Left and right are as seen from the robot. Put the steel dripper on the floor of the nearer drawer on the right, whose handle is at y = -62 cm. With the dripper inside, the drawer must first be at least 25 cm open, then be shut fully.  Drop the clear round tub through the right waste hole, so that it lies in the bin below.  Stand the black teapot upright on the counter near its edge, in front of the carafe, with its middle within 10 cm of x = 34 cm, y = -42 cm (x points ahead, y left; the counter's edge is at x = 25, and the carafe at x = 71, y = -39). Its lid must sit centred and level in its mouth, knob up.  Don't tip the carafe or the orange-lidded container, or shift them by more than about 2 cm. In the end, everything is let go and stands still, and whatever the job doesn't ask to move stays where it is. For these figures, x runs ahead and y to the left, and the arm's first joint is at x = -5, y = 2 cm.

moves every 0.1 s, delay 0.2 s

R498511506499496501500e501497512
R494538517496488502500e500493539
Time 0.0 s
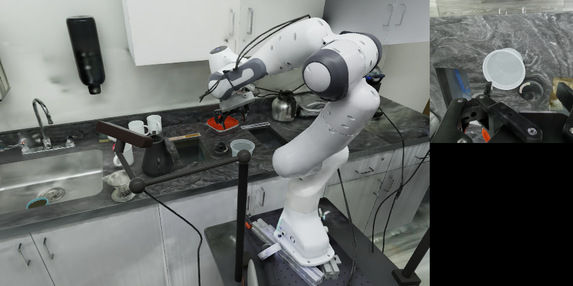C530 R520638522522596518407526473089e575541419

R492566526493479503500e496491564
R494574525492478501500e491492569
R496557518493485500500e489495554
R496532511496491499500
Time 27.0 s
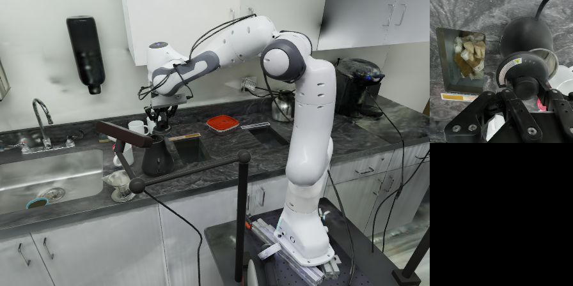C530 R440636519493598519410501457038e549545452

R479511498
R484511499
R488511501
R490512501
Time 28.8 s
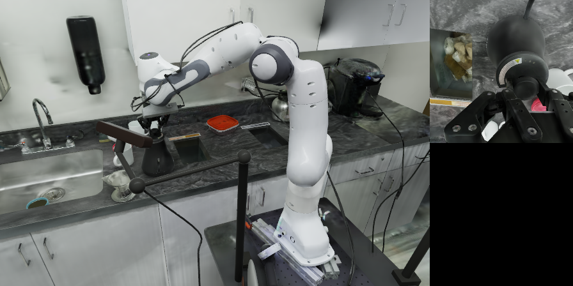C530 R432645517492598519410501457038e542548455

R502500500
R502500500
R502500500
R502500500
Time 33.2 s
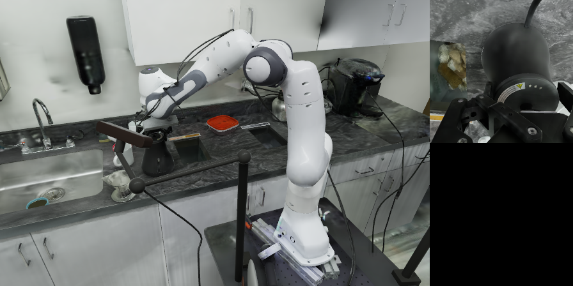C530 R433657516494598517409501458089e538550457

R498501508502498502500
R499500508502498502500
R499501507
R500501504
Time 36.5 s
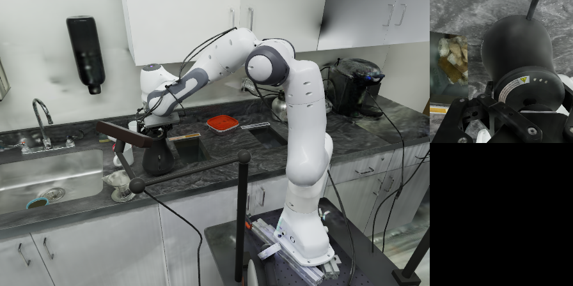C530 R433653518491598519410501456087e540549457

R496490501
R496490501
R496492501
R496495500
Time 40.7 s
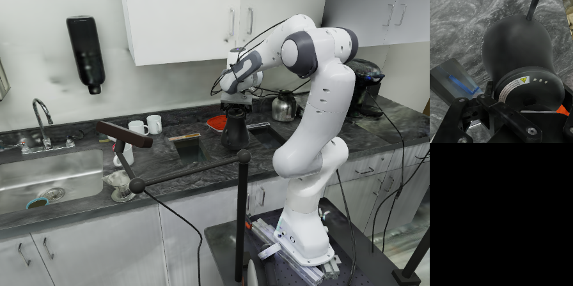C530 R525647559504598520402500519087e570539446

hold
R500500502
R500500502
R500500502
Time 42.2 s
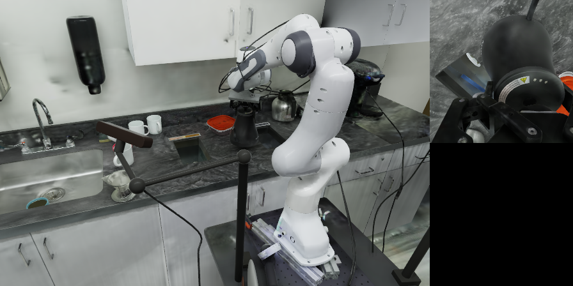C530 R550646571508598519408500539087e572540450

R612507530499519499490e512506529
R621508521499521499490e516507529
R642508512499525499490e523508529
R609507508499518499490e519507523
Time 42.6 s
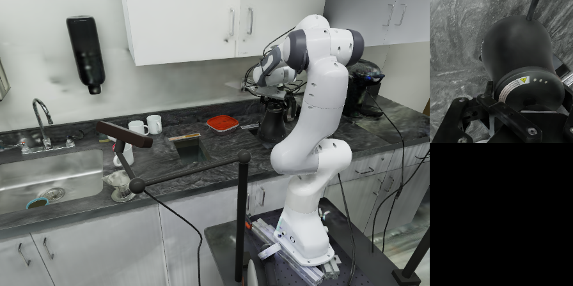C530 R583648578512598517418500558087e576541456

R608507499499517500490e522507521
R597508494499516500490e523508518
R588507490499515501490e523507515
R567506491499511501490e519506512
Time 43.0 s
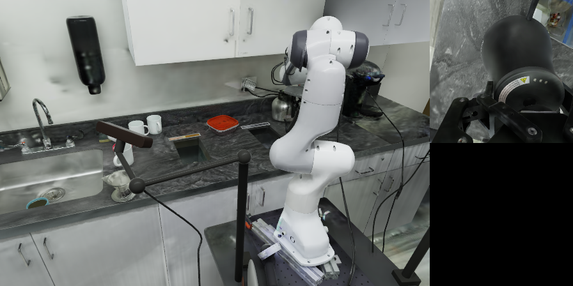C530 R621649577516598513434501575087e582543461

R537505497499505500490e512505509
R511503503
R496502506
R493502506
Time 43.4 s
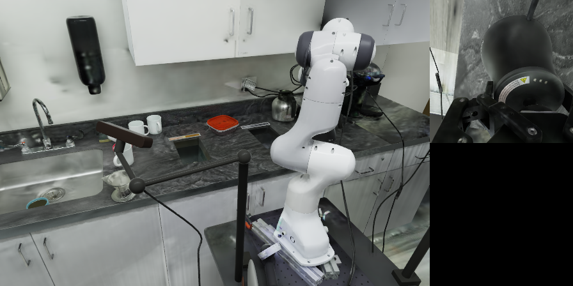C530 R639650574517598511443500582087e586544463

R496502504
R500502502
R501502501
hold
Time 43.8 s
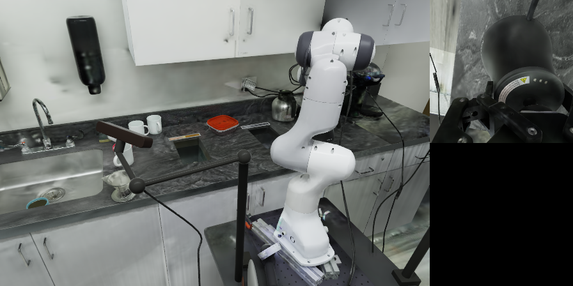C530 R637650575517598512442500581087e586544464

hold
hold
hold
hold
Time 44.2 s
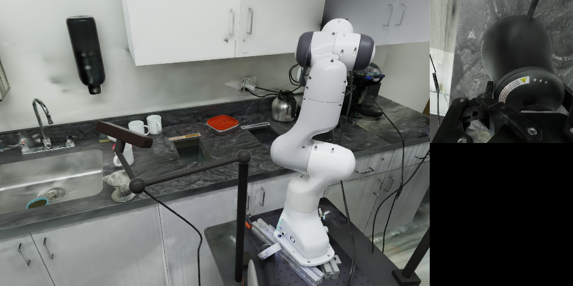C530 R637651576517598512442500581087e586544464

hold
hold
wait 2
R500502499
R500504499
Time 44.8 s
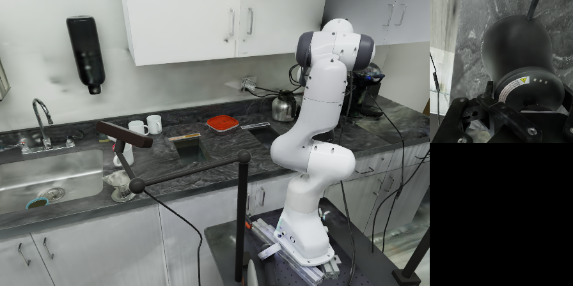C530 R638651575517598511441501581087e587544464

R500509500
R500514500
R500517500
R500518501
R500515502
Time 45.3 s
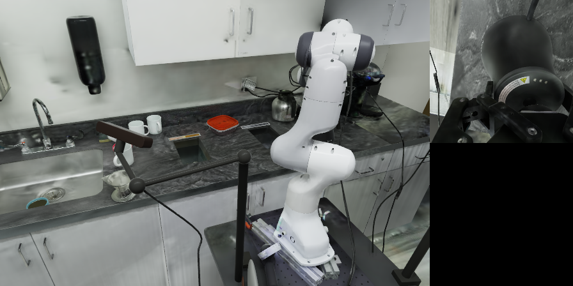C530 R637653575517598510441502581087e587545465

R500511502
R500507502503501500490
R500504502503501500490
R500503501503501500490
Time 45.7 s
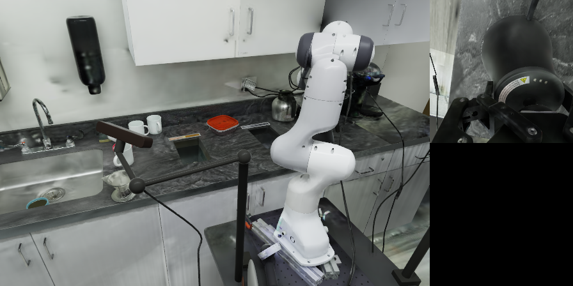C530 R637656575516598509441503580087e588545467

R500503501503501500490
R500503501503501500514
R500503500
R499503499
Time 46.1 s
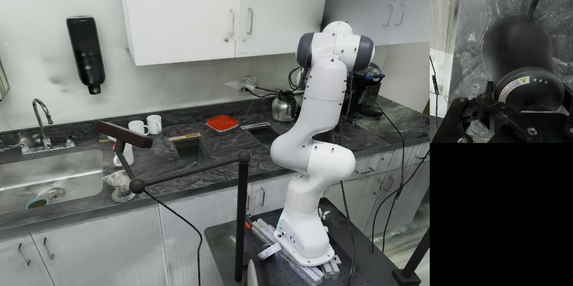C530 R638657576517598510441502580087e588545467

R498503498
R496505496
R496506495
R496505496
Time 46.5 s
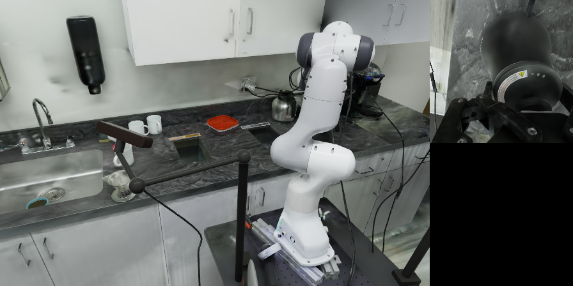C530 R638656576517598512441501581089e588545467

R497503497
R498501499
hold
R497499499
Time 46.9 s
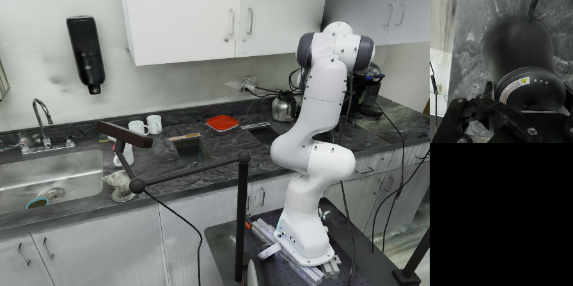C530 R638657575517598511441501581089e588545466

R495499498
R491496495
R487493492
R484483491
R483473489
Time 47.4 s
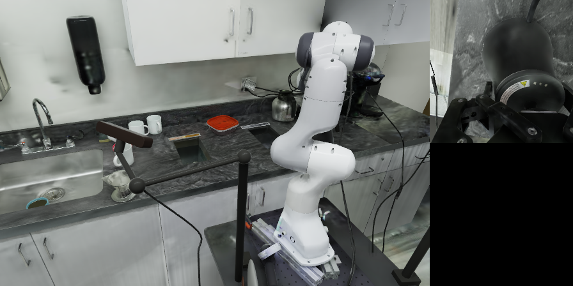C530 R636657574517598511441501581089e587544465

R486459490
R489449490
R493446491
R496448494
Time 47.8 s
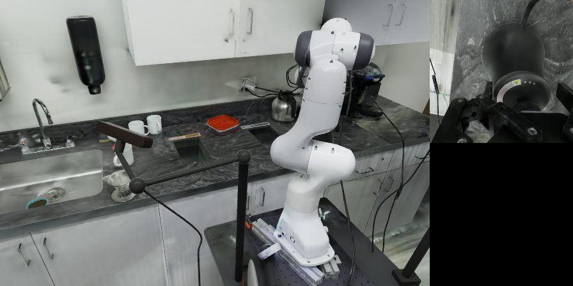C530 R633647573517598513442500581089e584542459

R498460497
R499472500497498501500
R499486501497498501500
R499495502497498501500
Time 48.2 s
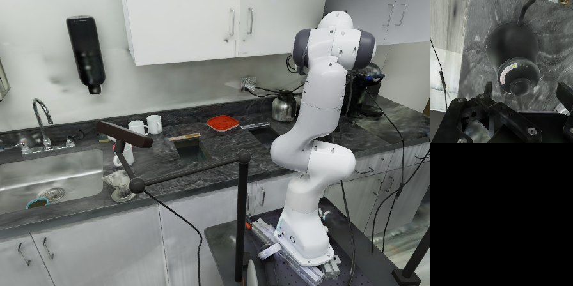C530 R632633571518597513443499582089e581540453

R499499502497498501500
R500499502497498501500
R500499502497498501500
R500499502497498501500
R500499503498498501500
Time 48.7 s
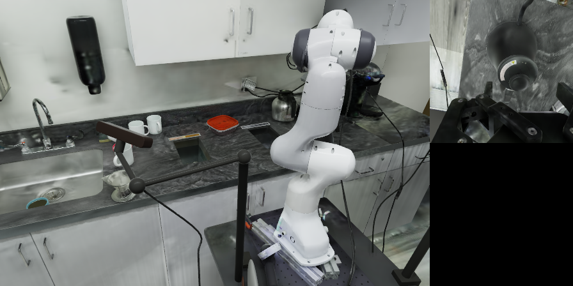C530 R632632571518598513443500582089e580540453

R501500503
R501501503
R502502502
R501501501
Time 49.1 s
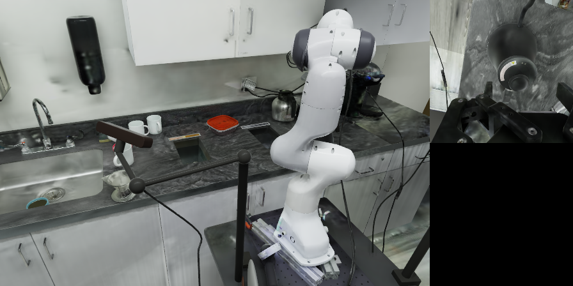C530 R631632571517598512441501581089e581541453

hold
hold
hold
hold
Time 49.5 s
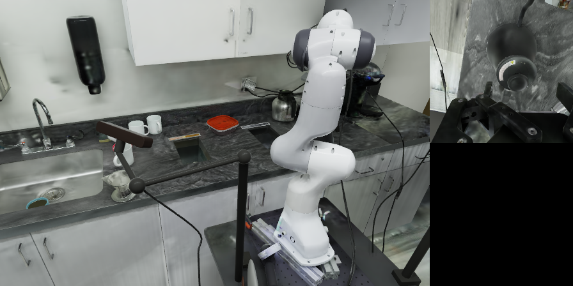C530 R632632572517598511441501581089e581541454

R504501498499501501500e502500502
R515506497498503504500e507502508
R531514496497506508500e515506518
R551524494496510511500e524511530
R570535492495513514500e534517542
R585545489495516517500e541525552
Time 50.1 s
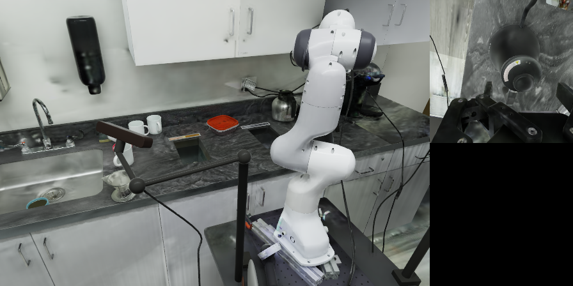C530 R640636569509599508447498585089e586543459

R597552484495517518500e547534560
R606555479495517517500e551544564
R610555475495516514500e552553566
R611553473495514510500e551562565
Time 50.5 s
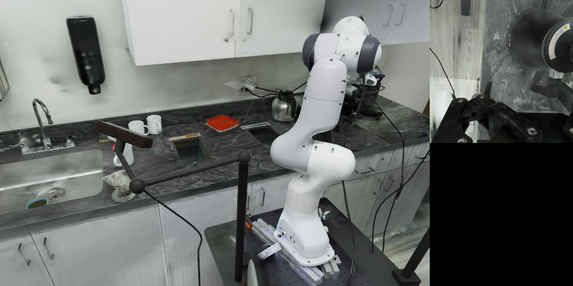C530 R663648561492600504462493592089e596549469

R610548472496511506500e549570562
R605542473496507502500e546577557
R597536477496501498500e542582551
R584531485494495494500e537585545
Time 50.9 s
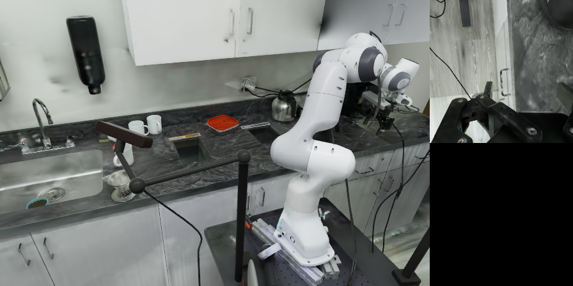C530 R695662550479598506477489597089e609565484

R569529495493488492500e532585538
R552529505491483492500e527584531
R537532512489479492500e523581524
R523535516488477493500e519575517
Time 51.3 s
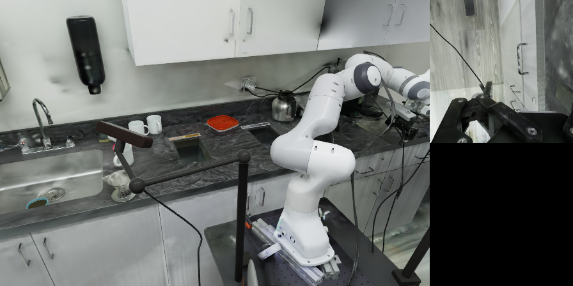C530 R715670545481598505471489595089e619585495

R512537516488477494500e516567512
R505535514488479495500e513556507
R503529509490483496500e510544502
R504518504492488496500e509529499
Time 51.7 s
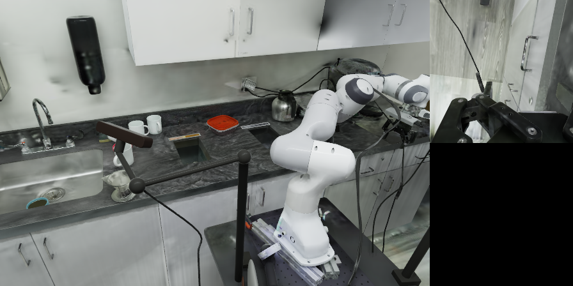C530 R717680552483598495449495586089e623603500

R508506499494494496500e507516497
R511497496496498496500
R512491495497500496500
R513489494498501496500
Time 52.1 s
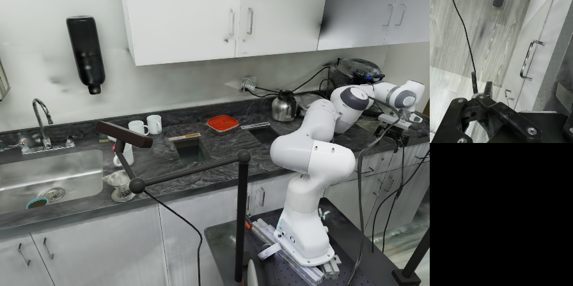C530 R715687554484598487439500580089e625611501

R513490494499502496500
R512492494499502496500
R510494496499502497500
R507496498
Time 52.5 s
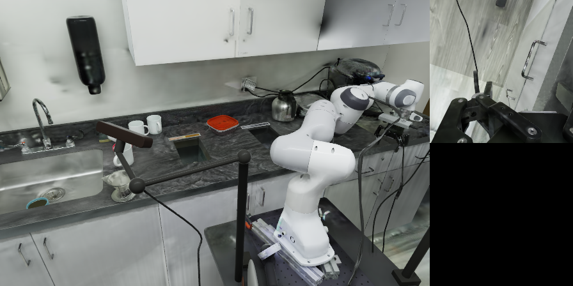C530 R717686553486598487439502579089e625611501

R504498500
R502500501
hold
hold
